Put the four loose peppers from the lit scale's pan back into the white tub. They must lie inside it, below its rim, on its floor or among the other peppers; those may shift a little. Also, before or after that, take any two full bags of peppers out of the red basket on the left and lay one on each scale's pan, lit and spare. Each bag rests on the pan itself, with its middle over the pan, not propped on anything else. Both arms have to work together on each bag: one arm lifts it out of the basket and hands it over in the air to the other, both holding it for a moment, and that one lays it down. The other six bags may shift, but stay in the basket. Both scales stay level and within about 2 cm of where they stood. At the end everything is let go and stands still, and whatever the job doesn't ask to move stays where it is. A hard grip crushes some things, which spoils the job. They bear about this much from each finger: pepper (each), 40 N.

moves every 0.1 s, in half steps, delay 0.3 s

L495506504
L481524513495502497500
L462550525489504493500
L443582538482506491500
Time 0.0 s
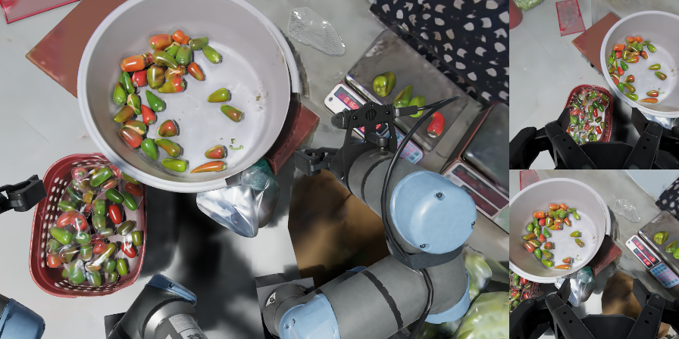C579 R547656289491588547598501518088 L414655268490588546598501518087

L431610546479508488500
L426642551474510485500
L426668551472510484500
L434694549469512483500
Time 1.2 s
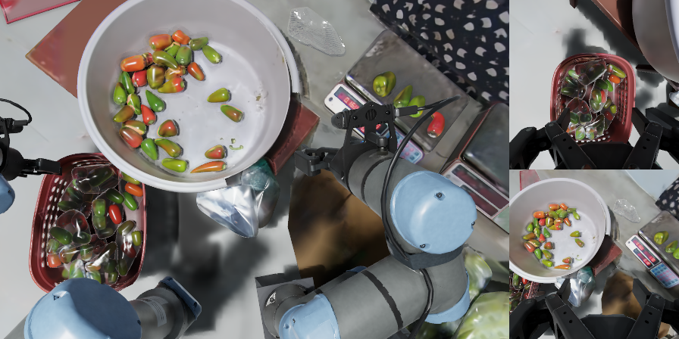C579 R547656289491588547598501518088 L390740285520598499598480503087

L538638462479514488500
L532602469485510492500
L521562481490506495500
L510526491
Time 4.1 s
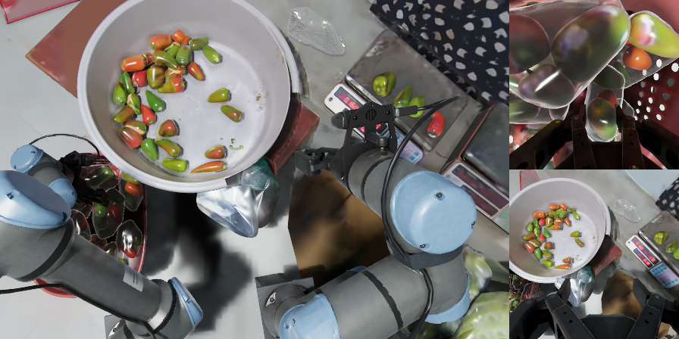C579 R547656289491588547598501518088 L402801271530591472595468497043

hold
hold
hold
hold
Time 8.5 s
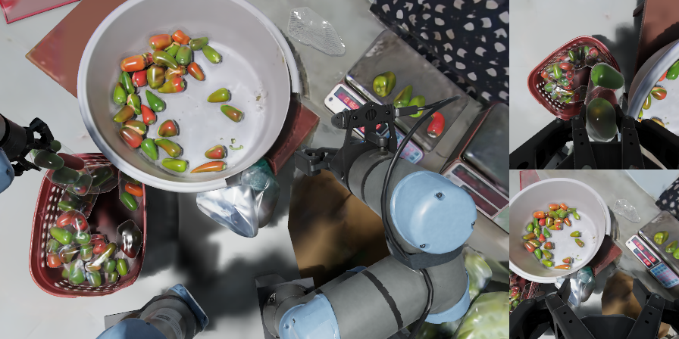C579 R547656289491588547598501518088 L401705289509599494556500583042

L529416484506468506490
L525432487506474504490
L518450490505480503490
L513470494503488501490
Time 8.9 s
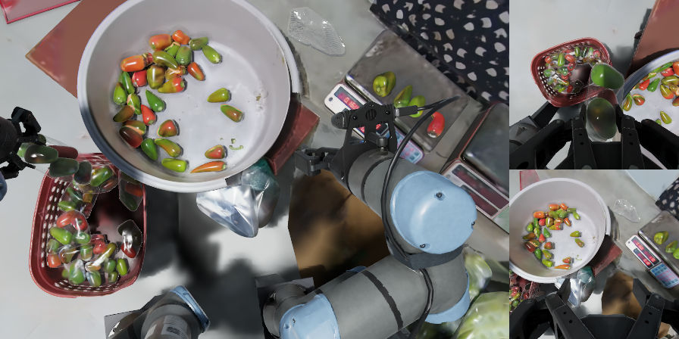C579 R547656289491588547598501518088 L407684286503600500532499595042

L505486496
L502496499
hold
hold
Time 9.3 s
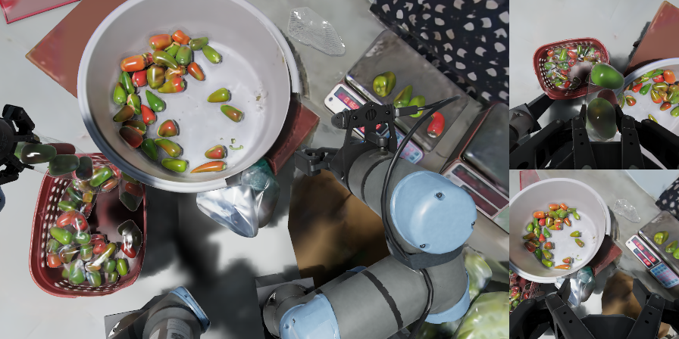C579 R547656289491588547598501518088 L410676284501600503521497598042

hold
R476502510500492500500
R413512535502470499500
R318526562504440499500
R229546566506414498500
R304536539503438497500
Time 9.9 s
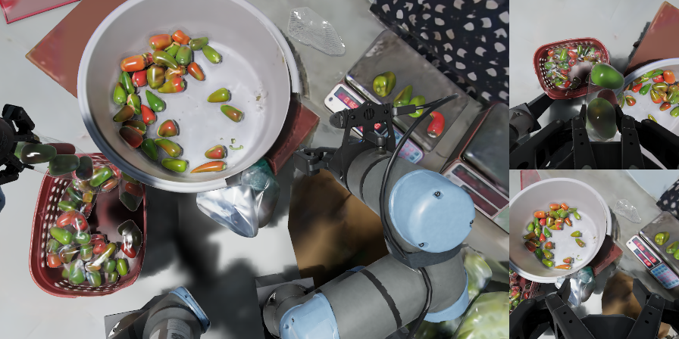C579 R544656290489588546598501522088 L410676284501600503520497598042

R274546511506430498500
R226560480508416499500
R259554478506428500500
R278558446506432500500
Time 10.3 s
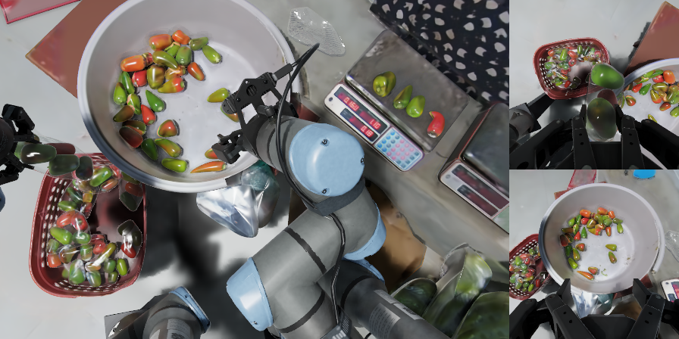C579 R506663299471587540579498561088 L410676284501600503520497598042

R278560421509430503500
R310556428507438502500
R369542434505456503500
R414530450504472501500
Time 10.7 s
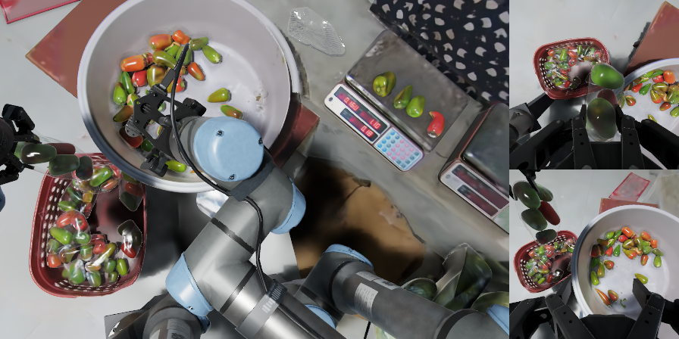C579 R462673293455585527543495590088 L410676284501600503520497598042

R429524458504476501500
R484504490
hold
hold
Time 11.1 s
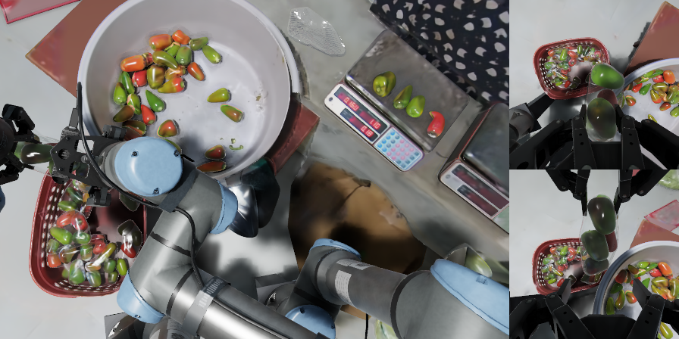C579 R436681281448584515515491598088 L410676284501600503520497598042

hold
R494510502498502501491
R489518504498502501491
R489518504498500501491
R490518503
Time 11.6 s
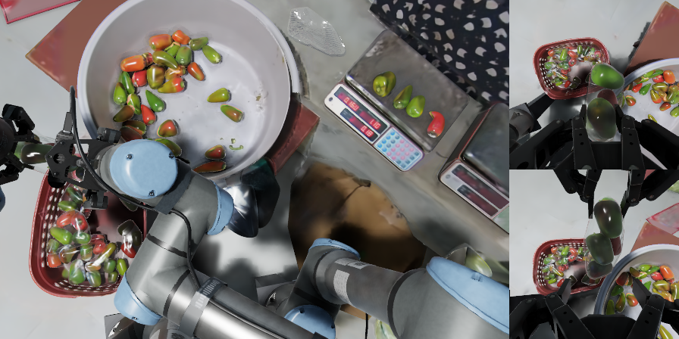C579 R435682280447584515514491599088 L410676284501600503520497598042

R490518501
R490518501
R490516501498502501500
R492516502
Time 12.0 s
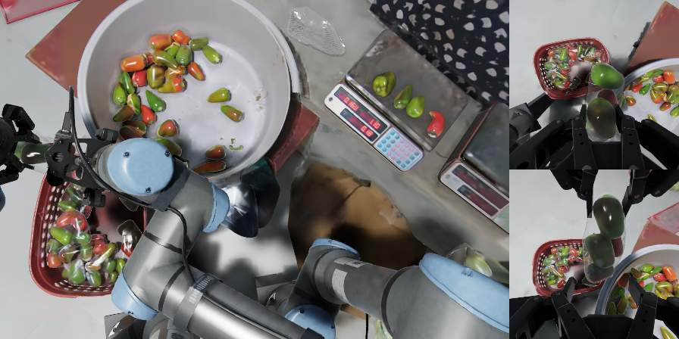C579 R433685281447584514514492599079 L410676284501600503520497598042

R492516501
R492514501
R494508500
R494508502
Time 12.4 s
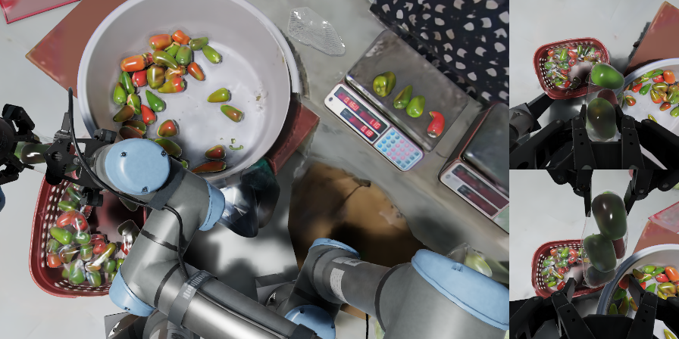C579 R431688281447584514515493599079 L410676284501600503520497598042

R496508501
R494510502
R496508499
R494508500
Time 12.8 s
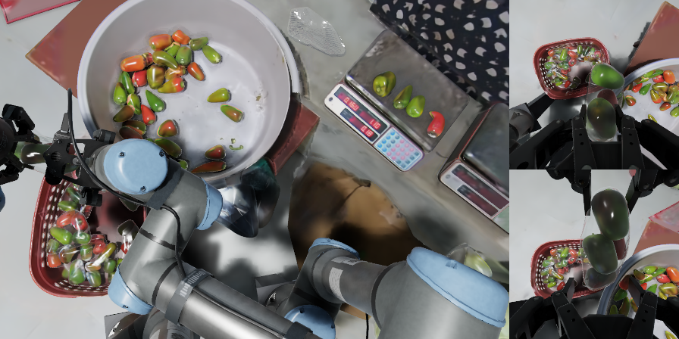C579 R430689281447584514515493599079 L410676284501600503520497598042

R496508499
R496508501
R498506501498500501500
R496506501
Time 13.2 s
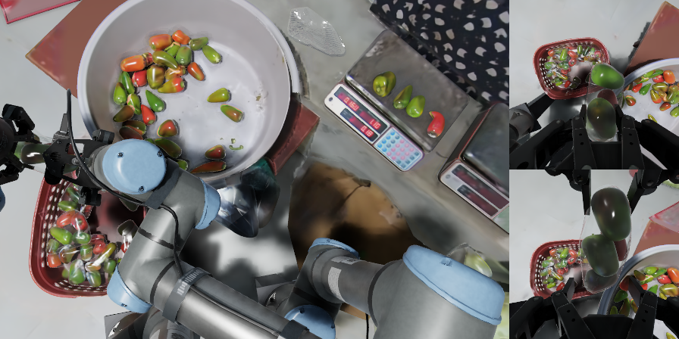C579 R429691282447584514515493599079 L410676284501600503520497598042

R496504501
R496504501
R496504501
R496504499
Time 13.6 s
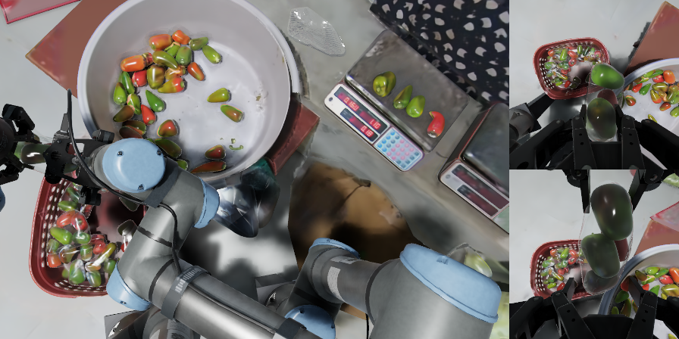C579 R429692282447584513515494599079 L410676284501600503520497598042

R497506499
R497506499
R498504501
R498504501
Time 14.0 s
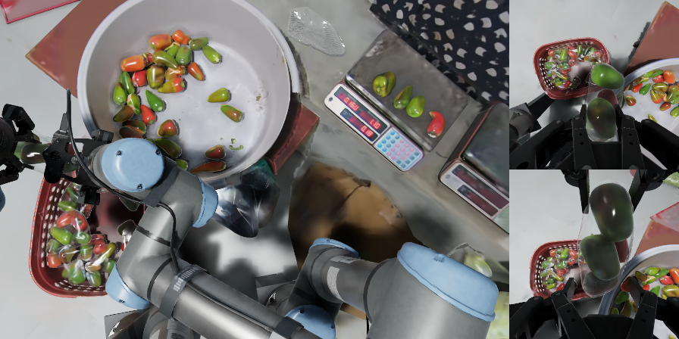C579 R428692282447584513515494599079 L410676284501600503520497598042

R498504501
R496504501
R498504501500500500460
R497502499500500500460
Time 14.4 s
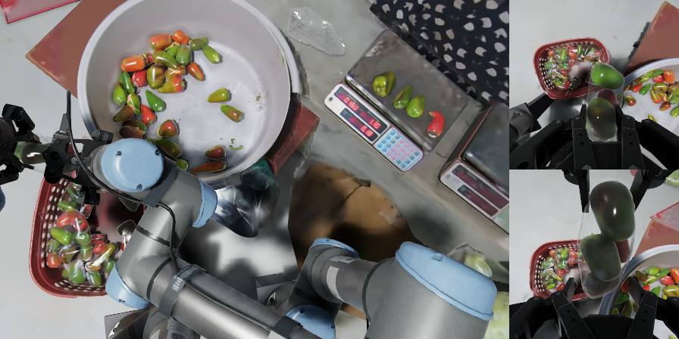C579 R428693282447584513515494599079 L410676284501600503520497598042

R499500498500500500460
R499500498500500500460
R500500500500500500460
R500500500500500500460
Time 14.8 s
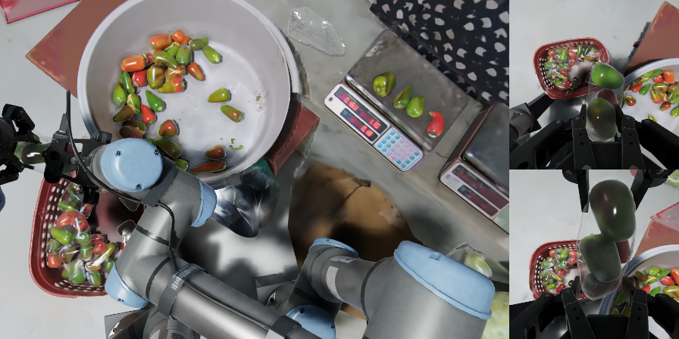C579 R428694282447584513515494599058 L410676284501600503520497598042

R500500500500500500460
hold
hold
hold
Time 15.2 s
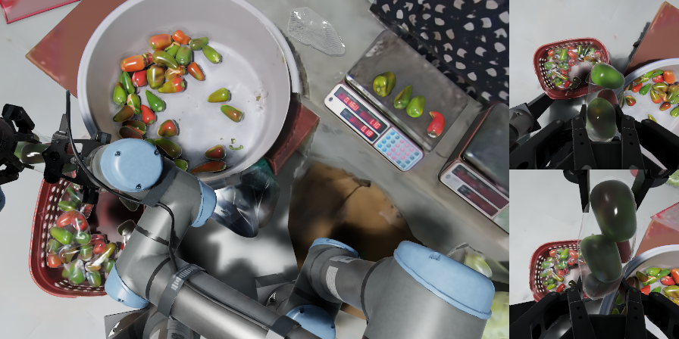C579 R428694282447584513515494599052 L410676284501600503520497598042

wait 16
L500500500500500500520
L500500500500500500520
L500498500500500500520
L500498500500500500513
L500488500
L500478500
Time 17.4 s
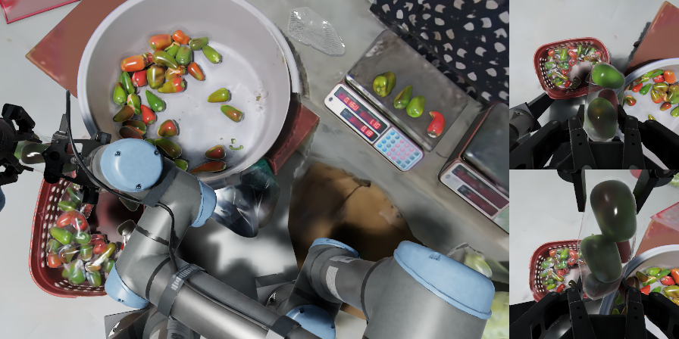C579 R428694282447584513515494599052 L410676284501600503520497598055

L498470501
L498470501
L498470501
L499470498
